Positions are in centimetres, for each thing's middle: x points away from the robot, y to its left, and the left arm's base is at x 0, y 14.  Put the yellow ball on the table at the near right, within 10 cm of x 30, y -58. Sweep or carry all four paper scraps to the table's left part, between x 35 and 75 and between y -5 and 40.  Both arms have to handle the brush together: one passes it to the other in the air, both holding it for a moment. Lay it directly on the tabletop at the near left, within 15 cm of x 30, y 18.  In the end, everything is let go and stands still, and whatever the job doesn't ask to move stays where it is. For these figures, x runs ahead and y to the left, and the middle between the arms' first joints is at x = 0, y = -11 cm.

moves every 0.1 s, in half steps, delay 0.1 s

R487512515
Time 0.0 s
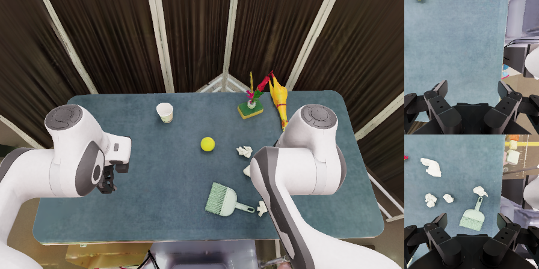C561 R555691321500600500500500400085e556606204 L432689320501600501501501400085e431607201

R474526532
R461538545
R460538549
R460532547
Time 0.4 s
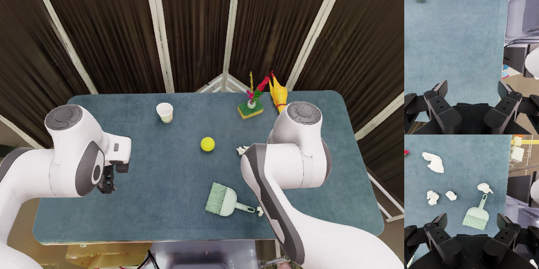C561 R550697327500600500500500400085e556603211 L432689320501600501501501400085e431607201

R461534545
R459536545
R460536547
R460534547
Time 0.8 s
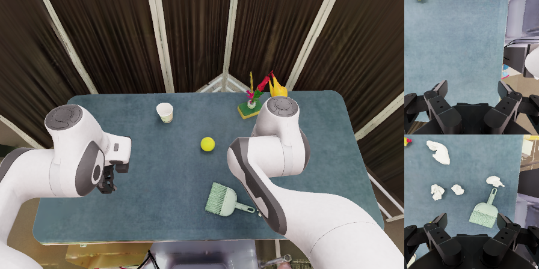C561 R542704336500600500500500400085e555600225 L432689320501600501501501400085e431607201

R460536547
R460536547
R460536547
R460534547
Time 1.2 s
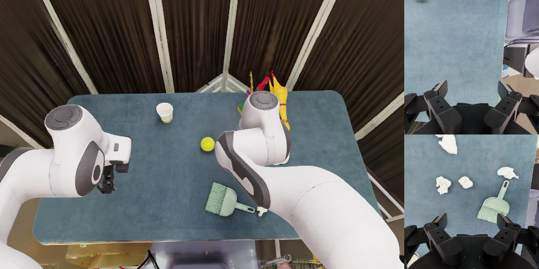C561 R534712346500600500500500400085e553599239 L432689320501600501501501400085e431607201

R462536547
R462536547
R462536547
R460536547
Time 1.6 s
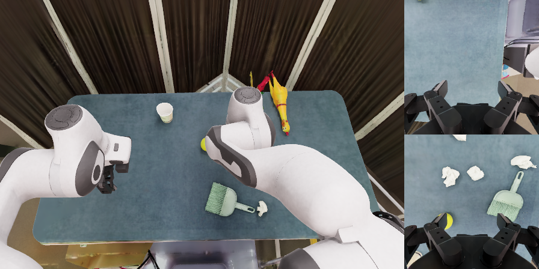C561 R526719355500600499500499400085e551600254 L432689320501600501501501400085e431607201

R460536547
R462536547
R462536547
R463536545
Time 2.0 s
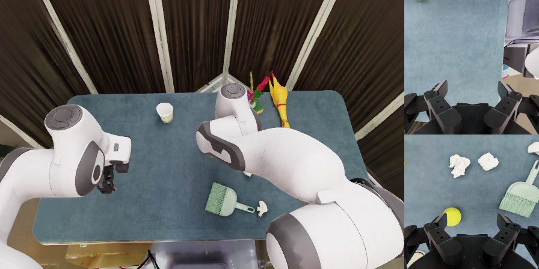C561 R518727364500600499500499400085e549604267 L432689320501600501501501400085e431607201

R463534543
R478520528
R482516525
R482516523
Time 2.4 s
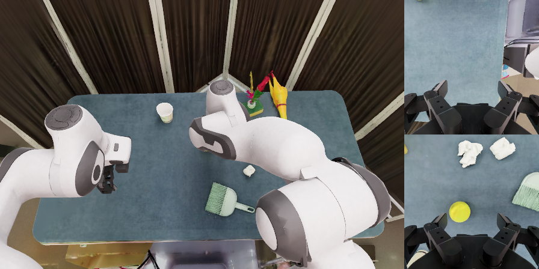C561 R512733372500600500500500400085e547609278 L432689320501600501501501400085e431607201

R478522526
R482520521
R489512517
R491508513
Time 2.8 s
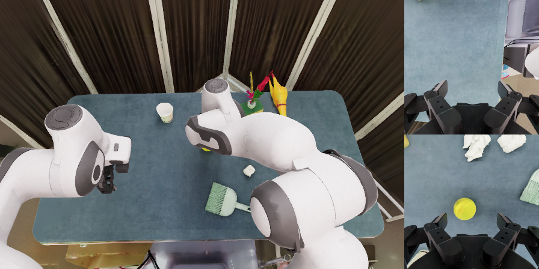C561 R508736376500600499500499400085e546612282 L432689320501600501501501400085e431607201

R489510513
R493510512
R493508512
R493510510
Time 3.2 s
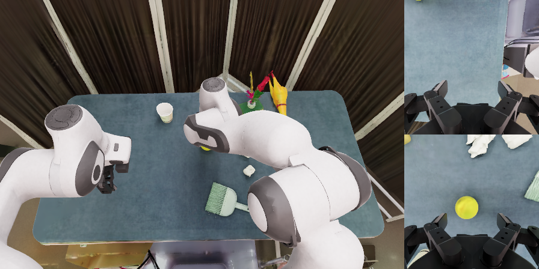C561 R507738378500600500500500400085e545613285 L432689320501600501501501400085e431607201

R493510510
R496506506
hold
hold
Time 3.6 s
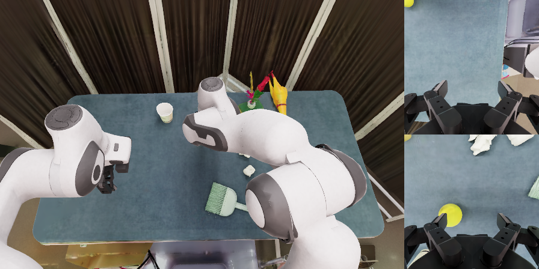C561 R505739380500600500500500400085e545615286 L432689320501600501501501400085e431607201

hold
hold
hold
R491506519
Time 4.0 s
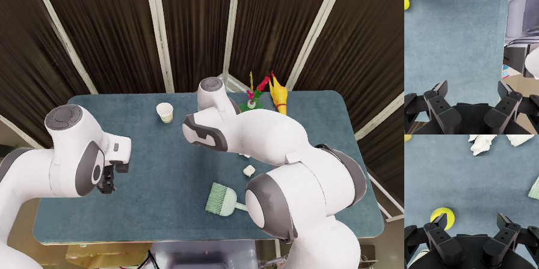C561 R505739380500600499500499400085e544615287 L432689320501600501501501400085e431607201

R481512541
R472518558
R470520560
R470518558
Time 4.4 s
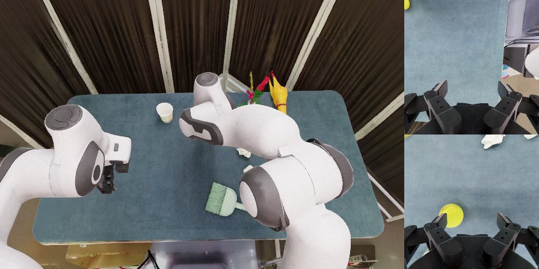C561 R501742389500600500500500400085e542622294 L432689320501600501501501400085e431607201

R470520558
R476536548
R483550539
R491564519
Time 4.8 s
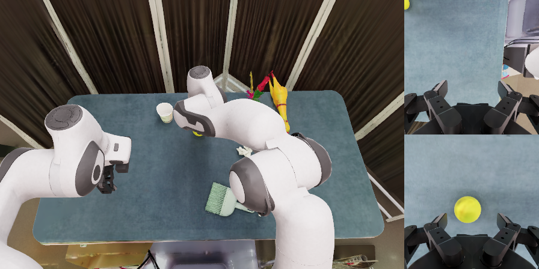C561 R496747398500600499500499400085e539630301 L432689320501600501501501400085e431607201

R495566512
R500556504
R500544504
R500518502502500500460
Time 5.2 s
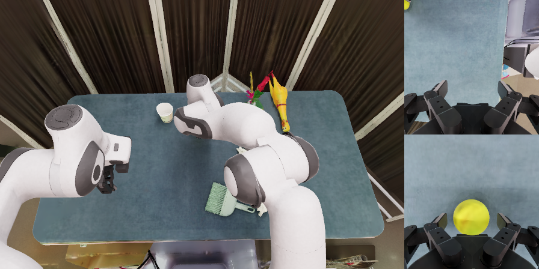C561 R495760400500600499500499400085e537638306 L432689320501600501501501400085e431607201

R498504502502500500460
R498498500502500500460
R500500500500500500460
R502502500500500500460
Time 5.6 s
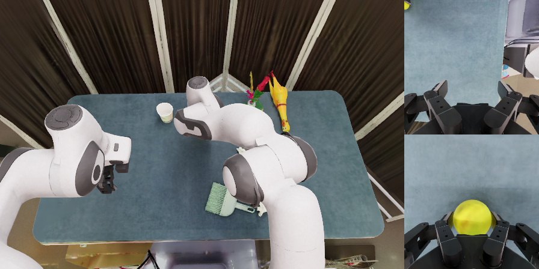C561 R495761400501600500500500400058e537639306 L432689320501600501501501400085e431607201

R502500500500500502460
R500500500500500502460
R500500500500500502460
R498500498500500500460
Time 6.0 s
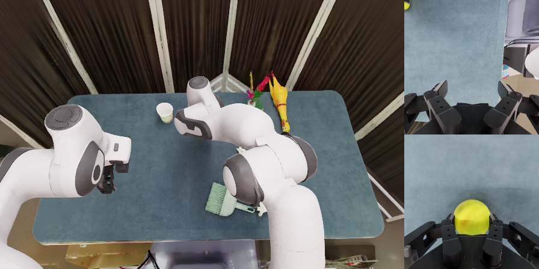C561 R495761400500600500500500400048e537638306 L432689320501600501501501400085e431607201

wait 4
R500482500
R500464500
R504442496
R506434494
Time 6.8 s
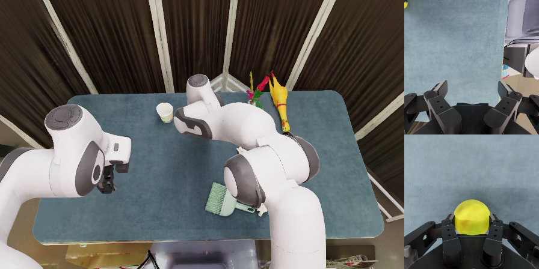C561 R495755400501600500500500400048e538635304 L432689320501600501501501400085e431607201

R511442491
R513450489
R507474492
R502492498
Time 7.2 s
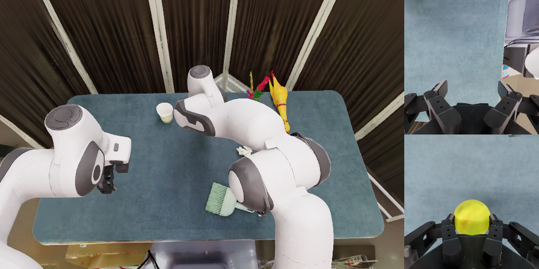C561 R497745399501600500499500400048e539630301 L432689320501600501501501400085e431607201

R498506500
R500504502
hold
hold
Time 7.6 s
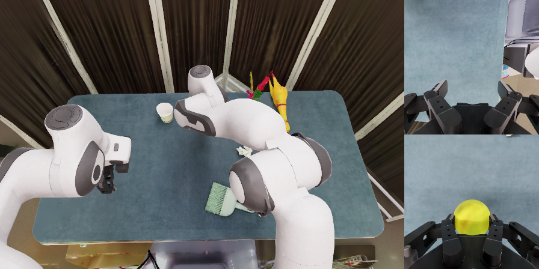C561 R497745398500600500500500400048e539629300 L432689320501600501501501400085e431607201

hold
hold
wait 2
R517494487
R536486475
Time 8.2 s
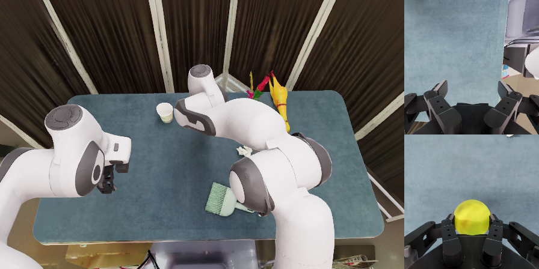C561 R497745398500600500500500400048e540628299 L432689320501600501501501400085e431607201

R555482460500502500490
R558486454
R553494456500502502490
R553498458 L516508507
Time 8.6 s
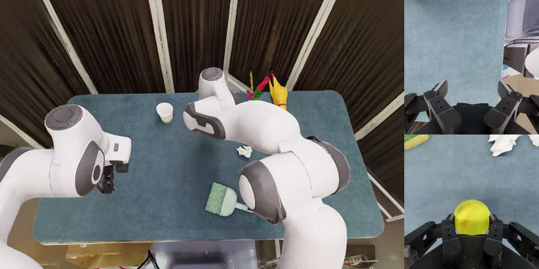C561 R508742391500600499498499400048e544621294 L432689320501600501501501400085e431607201

R557496458502502500490 L529514514500502500500
R553496456 L539520519
R551498456502502500490 L546524523500504500500
R553498458500504500490 L554526526500506500500
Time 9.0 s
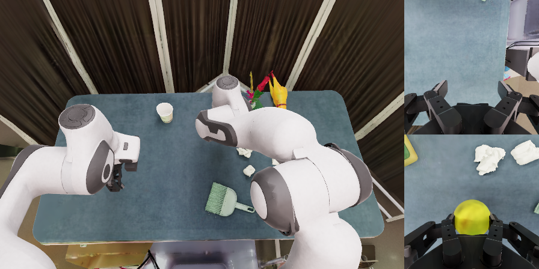C561 R519742383500600500497500400048e548615287 L438692323500600501499501400085e431605205

R557498460 L562528529
R555498458 L560530530498504500500
R553500458502502500490 L558528530500506500500
R555500456502504500490 L560528530500506500500
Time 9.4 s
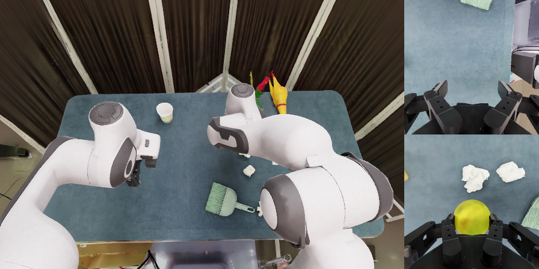C561 R531741374500600499495499400048e551611281 L450698329500600501495501400085e432602214

R555498458 L562528529500506500500
R555498458500502500490 L560528530498506500500
R555498458500504500490 L558528530498506500500
R555500458 L560528530500506500500
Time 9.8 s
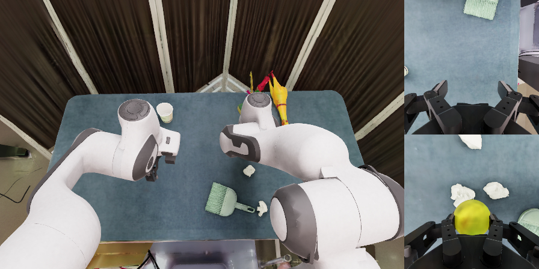C561 R544742365501600499492499400048e554606274 L464705335500600500489500401085e434599226

R553498458 L560528528500506500500
R553498458502502500490 L560530528500506500500
R555498458502504500490 L558530530500506500500
R555500456 L558528532500506500500
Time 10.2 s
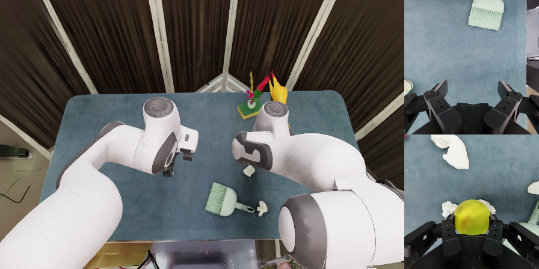C561 R554741358500600500491500400048e556604268 L475710340501600501485501401085e436599237

R555500456500502500490 L558528528500506500500
R553498458500504500490 L558528530500506500500
R553498460 L558530530500508502500
R553498460 L558530530500508502500
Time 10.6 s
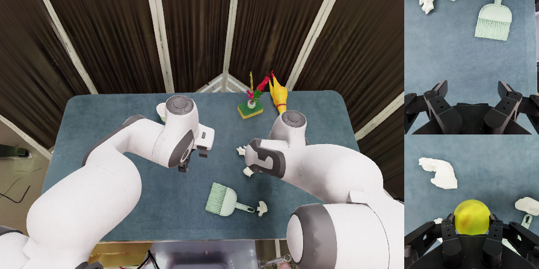C561 R565741349500600499489499401048e558602262 L487716346501600501480501402085e439600249

R555500458502502502490 L560530530500506502500
R555498458 L558528530500506500500
R555498456500502500490 L558528530500506500500
R551498458500504498490 L558528530500506500500
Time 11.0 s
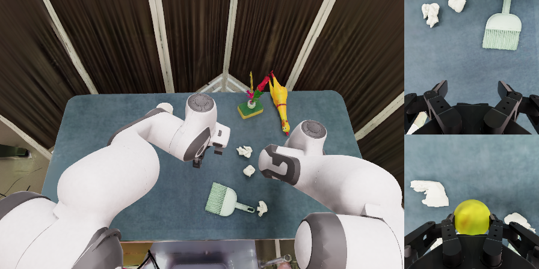C561 R577741341499600500487500401048e560601257 L499722352501600501475501403085e443603262

R553500458 L558530530500506502500
R555500458 L560530530500506502500
R557500456500502500490 L560530530498506502500
R555498458 L558528528498506500500
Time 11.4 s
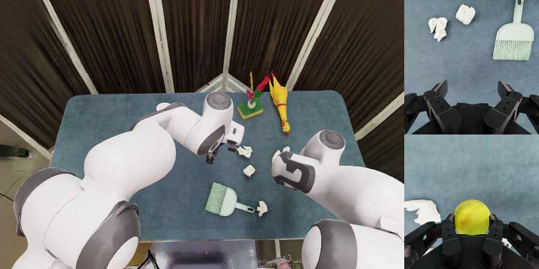C561 R590742331500600499485499401048e561600252 L513729358500600500470500405085e448610275

R553498458 L558528530500506500500
R553500458502502500490 L558528530500506502500
R553510458 L560530530500506502500
R551518460 L558530532500506502500
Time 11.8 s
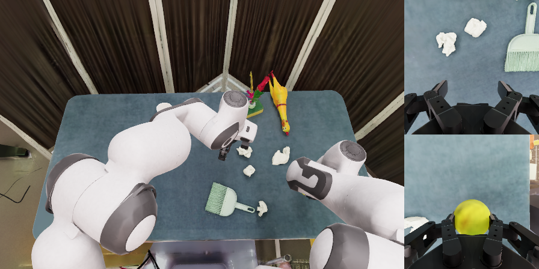C561 R601742323499600500483500401048e564600250 L526734364500600500465500406085e454618284

R543536467 L556530532500506502500
R536548475 L556530530500506502500
R523562484 L560528530
R513566491 L558528530500504502500
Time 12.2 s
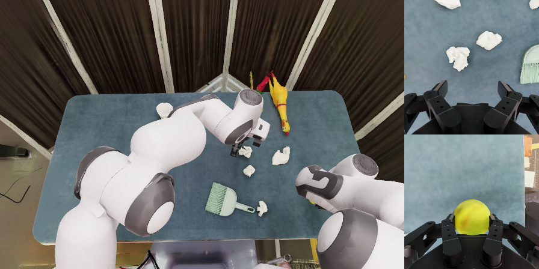C561 R608749317500600500484500401048e567601254 L536740369500600500461500408085e460626291

R504556498 L552526528
R500546502 L548524528500504500500
R500520504500500500537 L525514516
R500504502500500500537 L506504506
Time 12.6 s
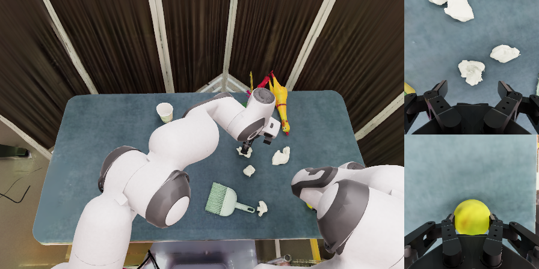C561 R609761317500600500484500401048e571605266 L547745374501600500459500409085e467636296

R500496500500500500537 L494498500
R498498498500500500529
R500500496500500500520 L496502500
R500498498500500498511
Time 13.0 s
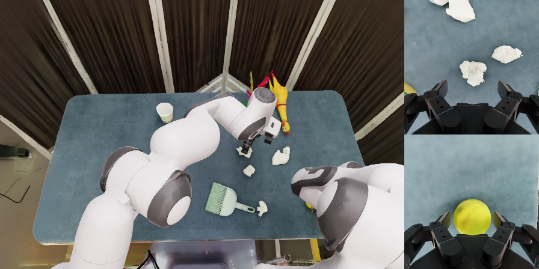C561 R610760317499600500484500401079e571605267 L547745374500600500459500409085e467637296

hold
hold
hold
hold
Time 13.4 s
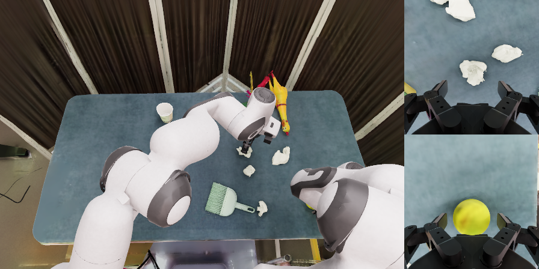C561 R610760317500600500484500401085e571605266 L546745374500600500459500409085e467637296

hold
hold
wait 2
R500478500
R500456500
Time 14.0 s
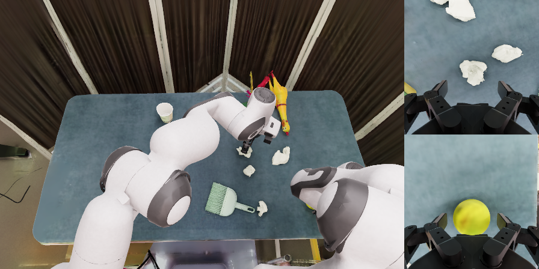C561 R610760317500600500484500401085e570604265 L546745374500600500459500409085e467637296

R498436498
R500432494
R508436495
R516438497
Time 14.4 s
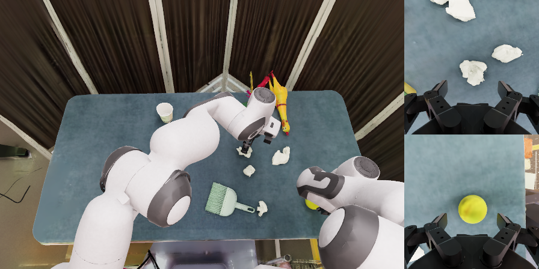C561 R610746317500600501484501401085e567600252 L546745374500600500459500409085e467637296

R514466497
R520474497
R522478498
R530468498
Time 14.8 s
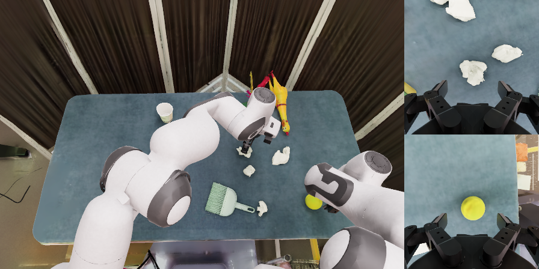C561 R614739317500600501483501401085e565599244 L546745374500600500459500409085e467637296

R518478495
R514490497
R516492499
R520490499
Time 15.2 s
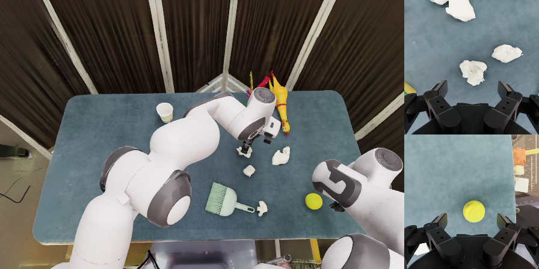C561 R617735317500600501484501401085e564599242 L546745374500600500459500409085e467637296

R516490497
R512494497
R514492497
R516490497
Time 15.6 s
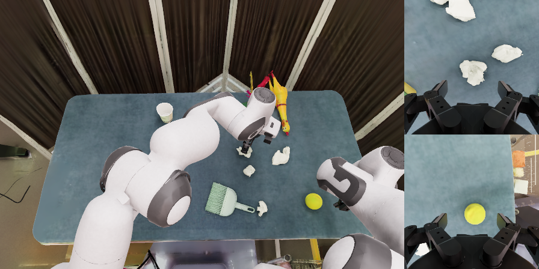C561 R619733317500600500484500401085e564599242 L546745374500600500459500409085e467637296

R512492497
R506498496
R502500496
R502500496
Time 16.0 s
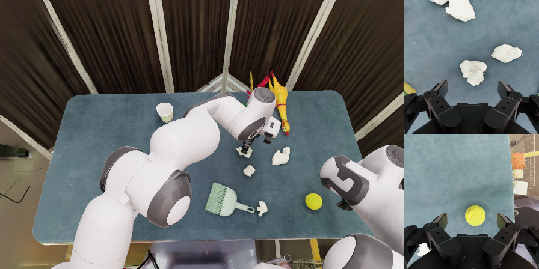C561 R621732317500600500484500401085e565599242 L546745374500600500459500409085e467637296

R502500496
R502500496
hold
hold
hold
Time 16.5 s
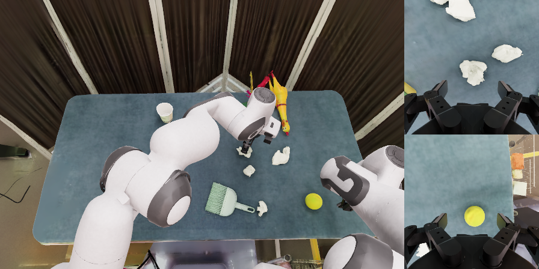C561 R621732317500600500484500401085e565599242 L546745374500600500459500409085e467638297

L500518498
L498536498
L500556500
L500558502
L500554502
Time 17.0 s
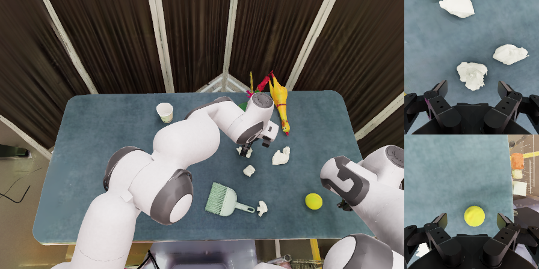C561 R621732317500600500484500401085e565599242 L546753374500600499459499409085e468640298

L502550502
L502542504
L502534504
L500514504500500500460
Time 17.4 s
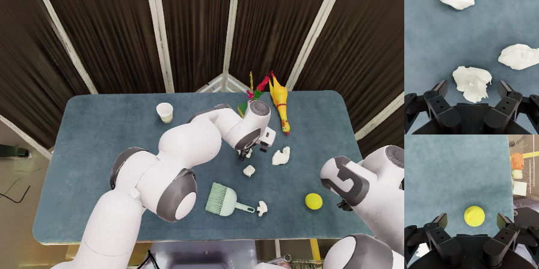C561 R621732317500600500484500401085e565599242 L546764374500600499459500409085e470645300

L500502502500500500460
L500498502500500500460
L500500500500500500460
L500500500500500500460
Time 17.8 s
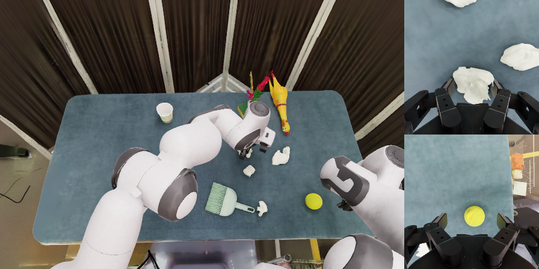C561 R621732317500600500484500401085e565599242 L546764374500600500459500409058e470646300

L498502498500500500460
L498502498500500500460
L498502500500500500460
hold
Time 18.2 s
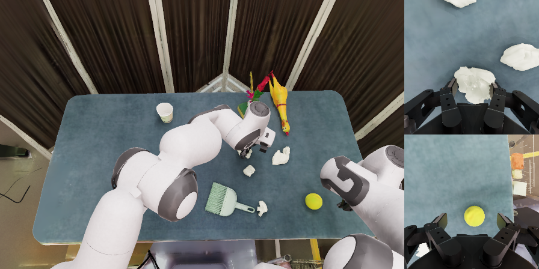C561 R621732317500600500484500401085e565599242 L546764374500600500459500409052e470646300

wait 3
L500482500
L500464500
L498440500
L496430500
L490438497
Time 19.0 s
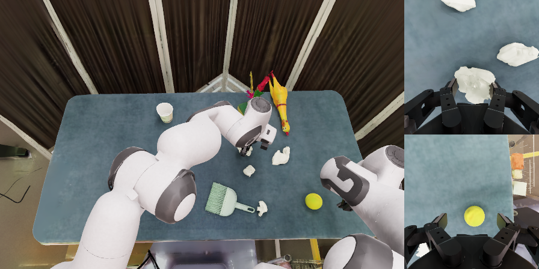C561 R621732317500600500484500401085e565599242 L545754374500600500459500409052e469641298

L486446499
L492470497
L500488498
L504502498
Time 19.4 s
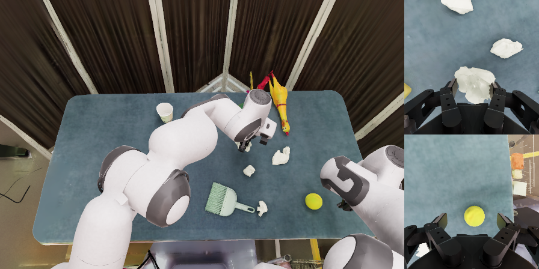C561 R621732317500600500484500401085e565599242 L543747374500600500459499409052e466636296

L504500500
L504496502
L502496500
hold
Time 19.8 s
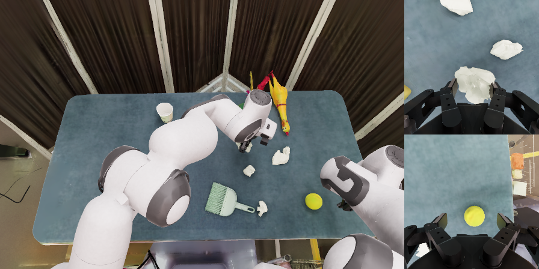C561 R621732317500600500484500401085e565599242 L544748374500600500459500409052e466636296

hold
hold
hold
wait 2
L478494496500496500490
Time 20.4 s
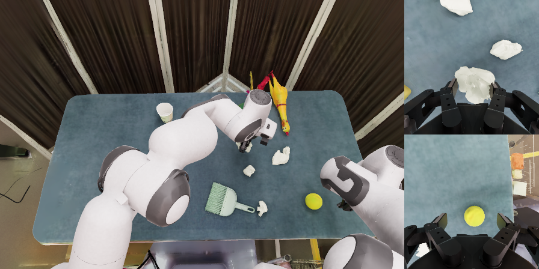C561 R621732317500600500484500401085e565599242 L544747374500600499459500409051e466636296

L456486493500492500490
L435484489500488500460
L433488487500488500460
L435498485500486500460
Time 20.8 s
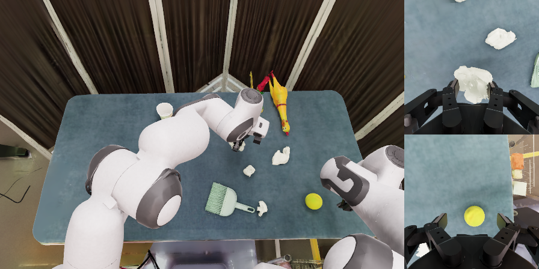C561 R621732317500600500484500401085e565599242 L534745373499600499465499406045e461630294

L437500485502484498460
L433500485502484498490
L431500485500484498490
L433500487500484498490
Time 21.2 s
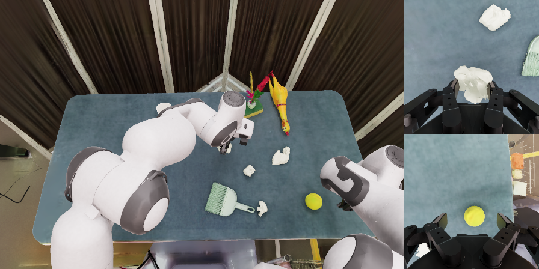C561 R621732317500600500484500401085e565599242 L520744370499600500476500403045e456623290

L435500489500484498490
L435500485500482500490
L435500485500482500490
L435500487502482498490
